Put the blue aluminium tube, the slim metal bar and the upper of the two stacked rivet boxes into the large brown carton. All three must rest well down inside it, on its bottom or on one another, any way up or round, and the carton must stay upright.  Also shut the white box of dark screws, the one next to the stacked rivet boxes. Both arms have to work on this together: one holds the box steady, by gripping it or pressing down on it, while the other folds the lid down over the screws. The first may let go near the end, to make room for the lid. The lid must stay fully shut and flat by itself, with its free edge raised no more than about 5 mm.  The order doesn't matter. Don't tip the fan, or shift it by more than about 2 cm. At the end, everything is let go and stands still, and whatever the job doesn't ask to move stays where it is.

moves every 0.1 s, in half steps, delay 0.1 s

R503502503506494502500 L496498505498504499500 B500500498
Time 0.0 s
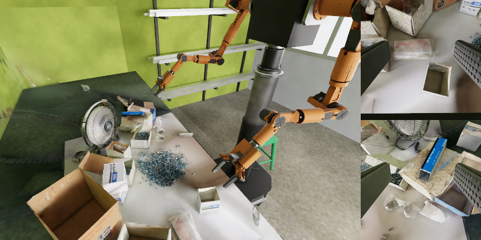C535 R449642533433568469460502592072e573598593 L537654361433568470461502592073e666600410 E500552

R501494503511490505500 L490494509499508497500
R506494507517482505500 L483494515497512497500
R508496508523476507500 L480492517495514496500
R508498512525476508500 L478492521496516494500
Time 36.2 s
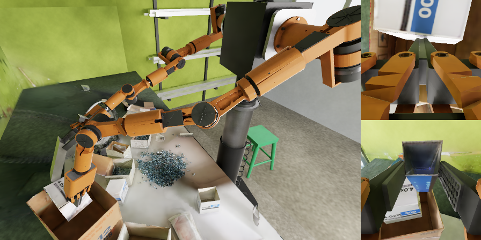C535 R389617370438538432428507569040e496568479 L407655336461592501547518586000e515561339 E500552

R503542495495500497490 L495540505
R507558498495500497490 L493556502501502504500
R505544495495500495490 L495538505e508558494
R503544495495502497490 L495540503
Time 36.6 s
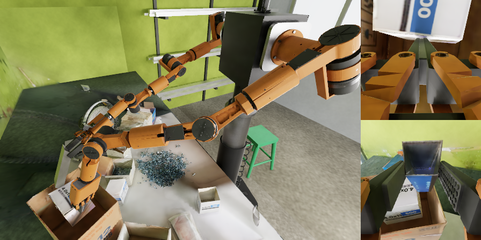C535 R389627370438537431428506569040e497578479 L408665336460592501547519586000e516572338 E500552

R506558500 L493556502499498504500
R507544496493500494490 L495538505
R507544496495500495490e507534489 L495540505501500504500
R503530495e507524489 L493526502
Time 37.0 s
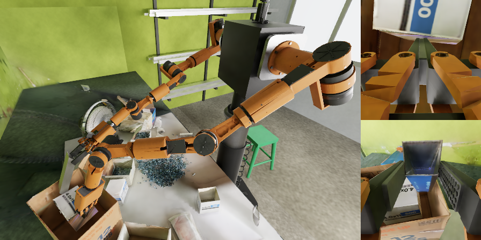C535 R390636371437536431428506569040e498588479 L407674336459591500546520586000e517582337 E500552

R506538493493502496490 L497536505
R505548495 L493544504499500504500
R505542495495500497490 L495536505
R503534495495500497490 L495530503
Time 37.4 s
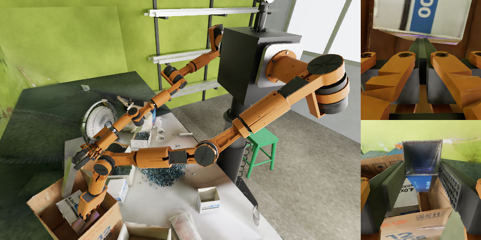C535 R390644371437535431428506569040e498595478 L407682336458591500546521586000e518591337 E500552

R503532495495500495490 L493528502
R505524497495502495490 L495520505
R503516497495502495490 L495514505
R503518495495500495490 L495514505
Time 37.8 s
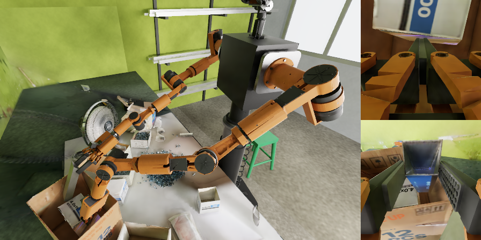C535 R390650370437535431428506569040e498602478 L407687336458591500546521586000e519598336 E500552

R503518495495500495490 L495514505
R505514495495500495490 L495512505
R505510497 L495508505
R505510495 L495506505
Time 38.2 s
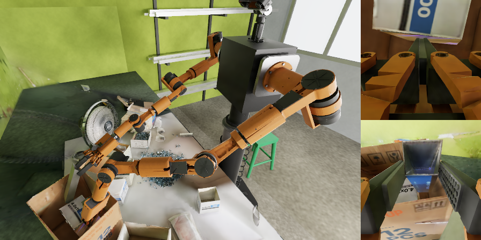C535 R390653371437535431428506569040e498605478 L407690336458591500546521586000e519601336 E500552

R503510495 L495506503
R503510495 L493506504
R505508495 L495506505
R505504497 L495500505
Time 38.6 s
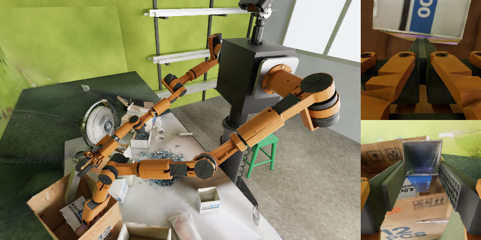C535 R390655370437535431428506569040e498606478 L407692336458591500546521586000e519603336 E500552

R503500497 L495496505
R503500497497502495490 L495496505
R503500495 L493496504
R505500495495500497490 L493496504
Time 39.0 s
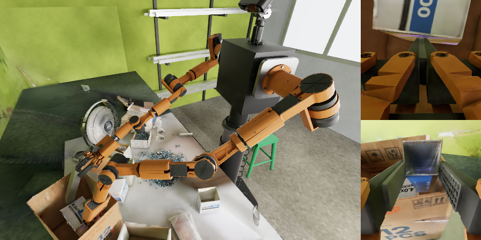C535 R390655370437535431428506569040e498607478 L407693336458591500546521586000e519604336 E500552

R505500497495500497490 L495496505
R503500497495500495490 L495496503
R503500495495500495490 L495496505
R505500495495502495490 L495496505
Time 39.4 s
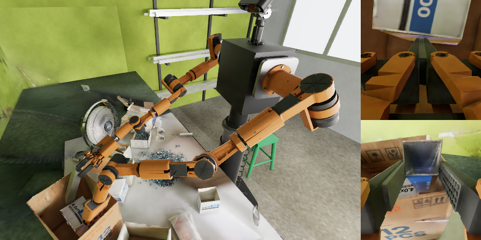C535 R390655371437535431428506569040e498607478 L407693336458591500546521586000e519604336 E500552

R503500495495502495490 L495498503
R503500495495500495490 L495496505
R505500497495500495490 L495496505
R505500495495500495490 L495496503
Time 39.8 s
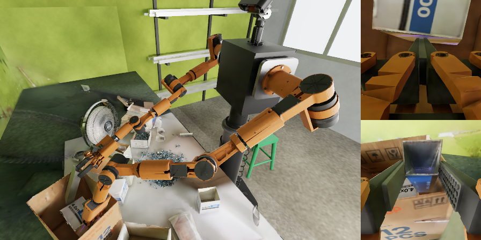C535 R390655370437535431428506569040e498607478 L407693336458591500546521586000e519604336 E500552

R505500497497502495490e503492497 L495496505
R503500497497502495490 L495498505
R503498495495500495490 L493494504
R500498498495500495490 L495496503
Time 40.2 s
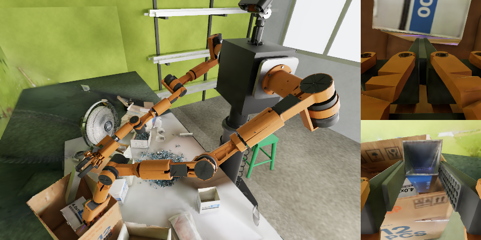C535 R390655370437535431428506569040e498607478 L407693336458591500546521586000e519604336 E500552

R500500500495500495490 L498496501
R497500503495500497490 L500496502
R492500508 L500496500
R490500508 L500498498
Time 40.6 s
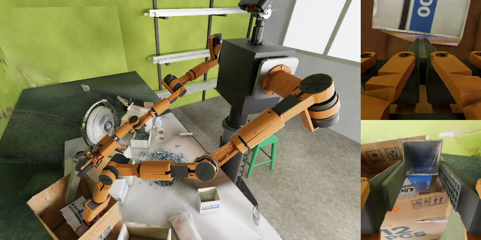C535 R389655371437535430428507569040e498607478 L407692336457590500546521586000e520605335 E500552

R490498508 L501498496
R492498506 L501500496
R497498503
R497500503 L500500498
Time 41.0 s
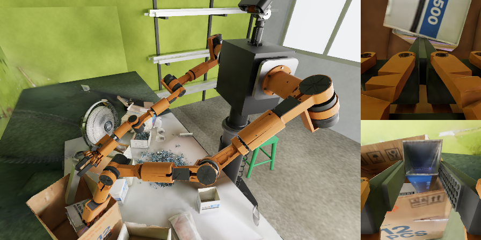C535 R389655371438535429428510568040e497607479 L407691335456590501546522586000e521606333 E500552

R495500505e498494500
R495500505e498494500 L500498498
R495500505 L502500499
R495500505
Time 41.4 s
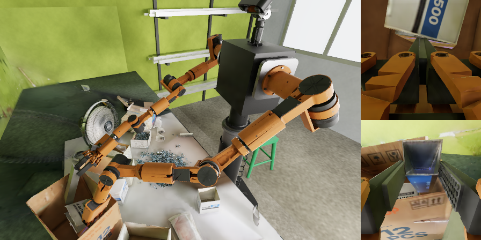C535 R388655372439534429427511568040e497607479 L407691335456590501546522586000e521606333 E500552

R495500505 L500500498
R492500506 L503500497
R492500506 L505500495
R492502508 L505502495
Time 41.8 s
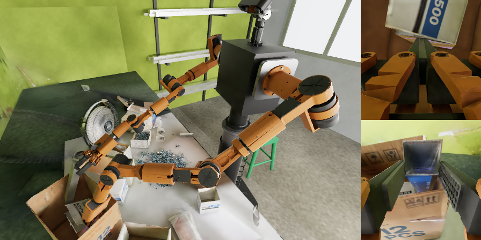C535 R387655373439535429427511568040e496607480 L408690336456590501546521586000e522607332 E500552

R492500506 L505502495
R493500504 L505500495
R495500505 L503502497
hold
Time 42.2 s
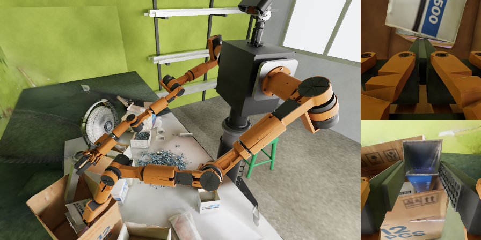C535 R387655373439535428427512568040e495608480 L408690335455589502546521586000e523609331 E500552

hold
hold
R499480502 L502476499
R501458502 L502454499
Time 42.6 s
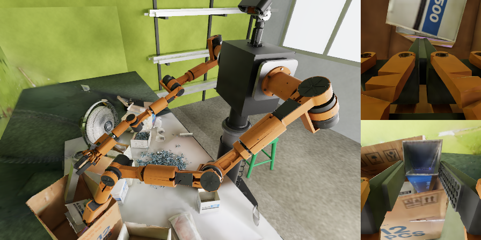C535 R387654373439534428427512568040e495608481 L409690335455590502546521586000e523608330 E500552

R497428512e487536544 L503424495
R496404514 L503400495
R496392515505502503490 L503390495
R499396512 L505392495
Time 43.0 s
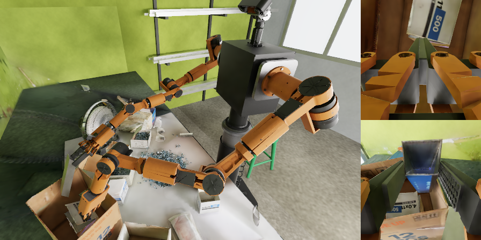C535 R387638374439535429428513568040e492613488 L410673335456590502546521586000e523605325 E500552

R502402509 L505390495500500500514
R504400509498500499490 L505390495500500500505
R516432519490498489490 L514410508500500500508
R528466528487498480490 L525432517e501498496
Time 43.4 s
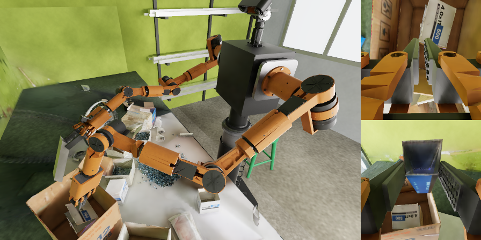C535 R388617376439534428427513567040e490611490 L411650334456590502546521586005e522597321 E500552

R525488525488498482490 L521456514500502500505e502506501
R525500525486498482490 L527462522499500502516
R530512528483498477490 L540460531500500500515
R526516525487498480490 L533468525500502500510
